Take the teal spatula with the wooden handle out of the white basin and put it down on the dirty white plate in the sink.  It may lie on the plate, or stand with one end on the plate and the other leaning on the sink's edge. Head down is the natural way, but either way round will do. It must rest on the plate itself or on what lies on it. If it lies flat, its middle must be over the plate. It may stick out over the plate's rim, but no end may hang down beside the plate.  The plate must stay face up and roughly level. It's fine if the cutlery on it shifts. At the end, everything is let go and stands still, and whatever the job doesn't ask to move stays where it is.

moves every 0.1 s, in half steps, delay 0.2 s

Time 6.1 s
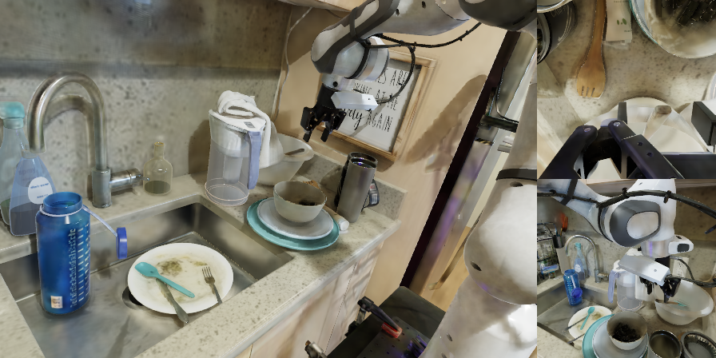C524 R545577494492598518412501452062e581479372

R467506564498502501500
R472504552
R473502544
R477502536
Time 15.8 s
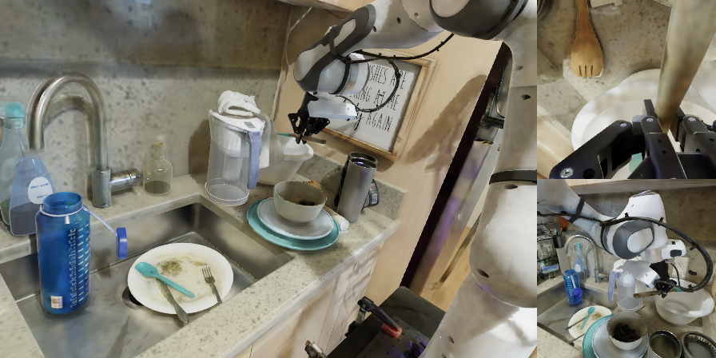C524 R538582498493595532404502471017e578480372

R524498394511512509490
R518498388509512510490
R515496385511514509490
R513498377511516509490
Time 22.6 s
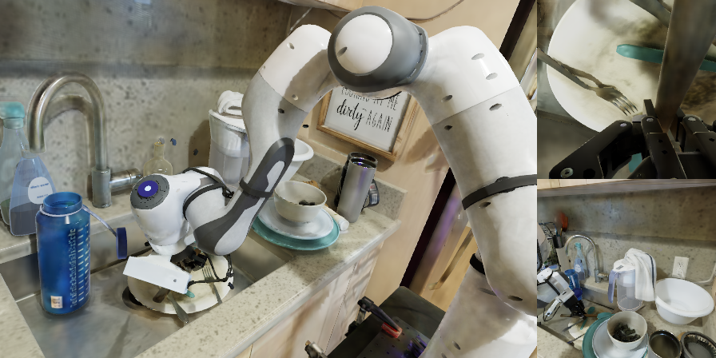C524 R471654420514586549403501525017e539509379

R488524487
R488524487
R488520487
R489514485
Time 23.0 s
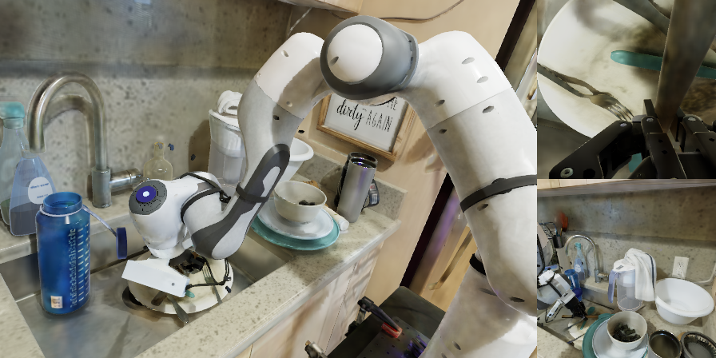C524 R470657421514586549403501525017e538512379

R491510484
R492506481
R494504481
R494504481
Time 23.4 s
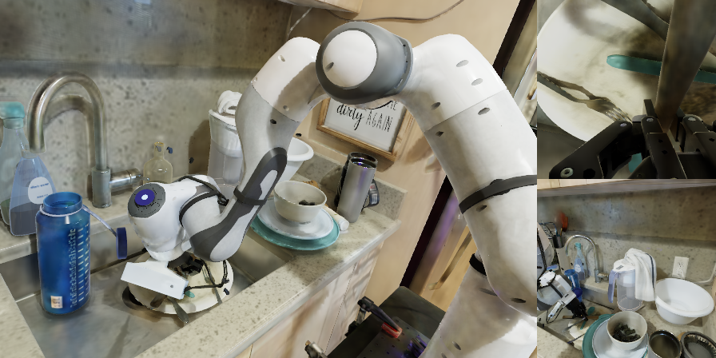C524 R469658422514586549403501526017e537513380

R497504484
R500502487
R506500492
R507498496
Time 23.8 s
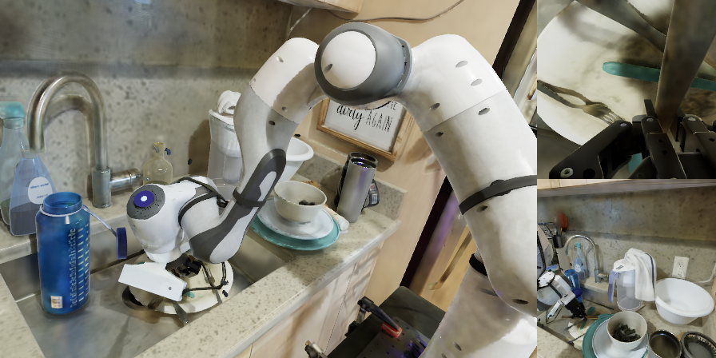C524 R468659420512587548403500524017e537513379

R506498500
R504496501
R502494501
R502494499
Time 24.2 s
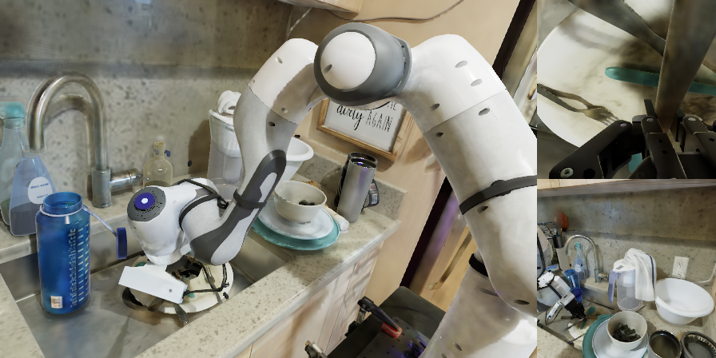C524 R468660419512587548403500524017e536513379

R502494499
R502494499
R502494499
R502496499
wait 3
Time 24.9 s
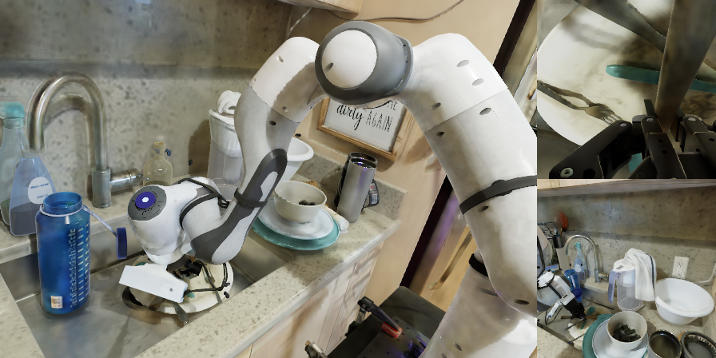C524 R468659419512587548403500524017e537513379

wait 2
R497506503
R495512506
R494518506
R492522509
R490528509
R488530510
R485532511498500501490
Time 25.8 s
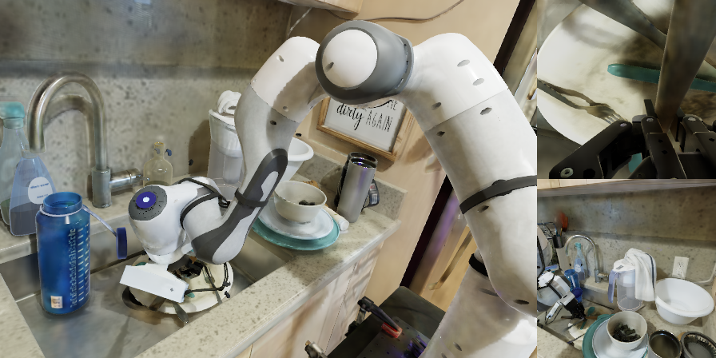C524 R469659420512587548403500524017e537513379

R482534510
R480536510
R482538510
R484540509
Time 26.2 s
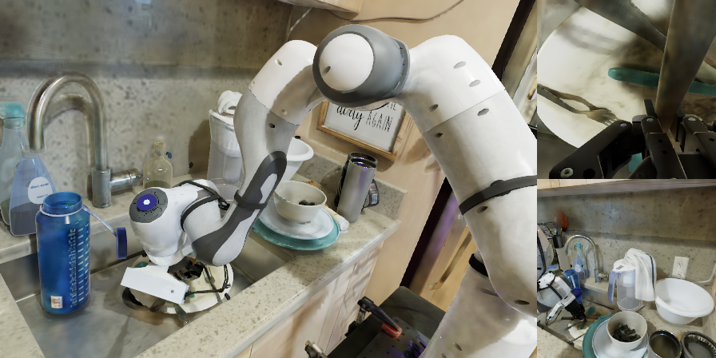C524 R469661420512587548403500524017e536514379

R484536509
R484536509
R483536507
R483534507
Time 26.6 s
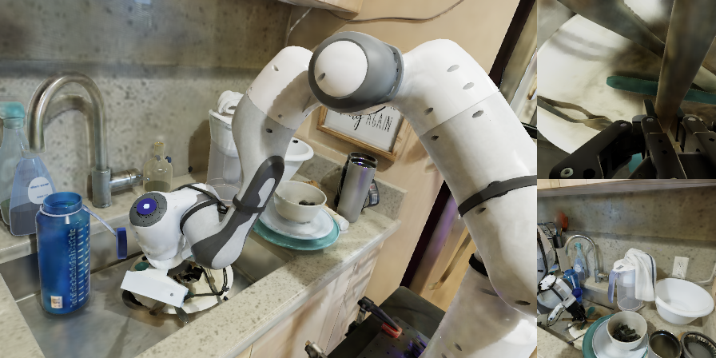C524 R469664420512587547403501524017e535516380

R500500500
hold
hold
hold
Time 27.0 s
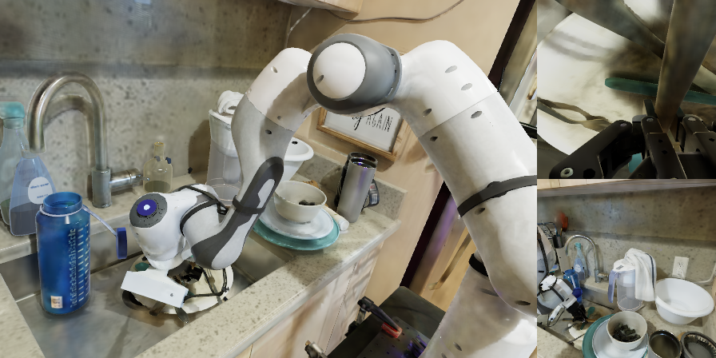C524 R469664421512587547403500524017e535517380

R500500500500500500521
R501500502500500500521
R501502502500500500521
R500502500500500500512
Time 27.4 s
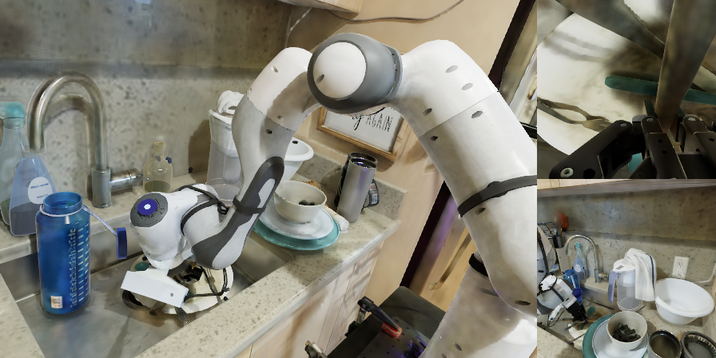C524 R469664421512587547403500524026e535516380

hold
hold
hold
hold
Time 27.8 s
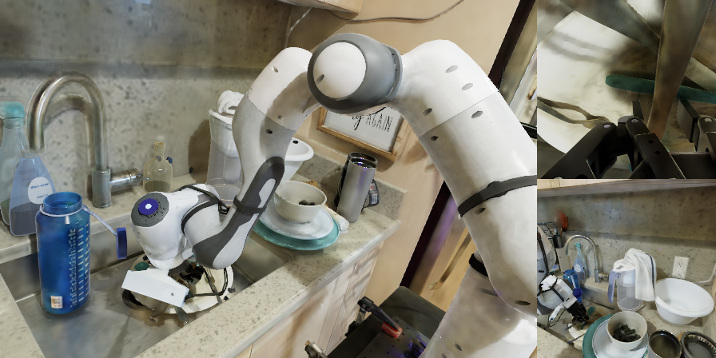C524 R469664421512587547403500524038e536516380

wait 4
R499474498
R501446498
R514412485496500499500
R530384474494500500500
R545366461489500499500
R555360454487498498500
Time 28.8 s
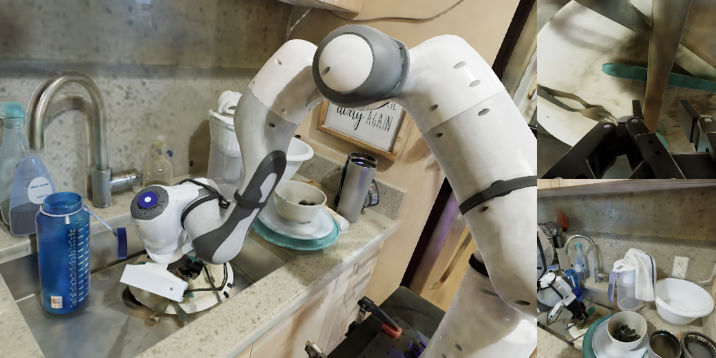C524 R468656420511587547403498525038e538510378

R565358451485498498500
R569360452485498498500
R569364452485498498500
R565368453485496500500
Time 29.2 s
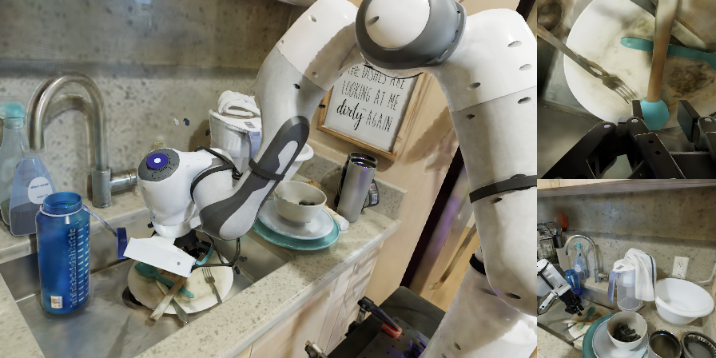C524 R473637414510590543403499526038e548495372

R552406465489496499500
R537442478493496498500
R526474488495496497500
R515496493495496497500
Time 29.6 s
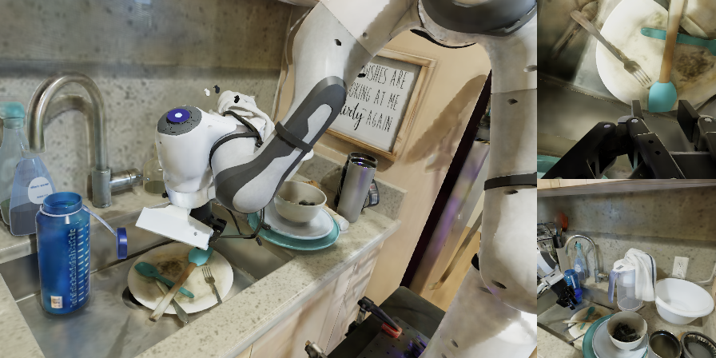C524 R479621409509592539403498526038e559484365

R507502496495496497500
R502502499495496497500
hold
hold
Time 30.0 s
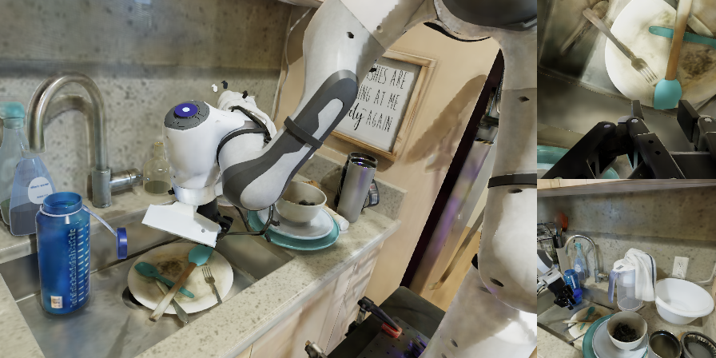C524 R481621408510592538403500525038e562482364

hold
R496498499
R496498499
hold
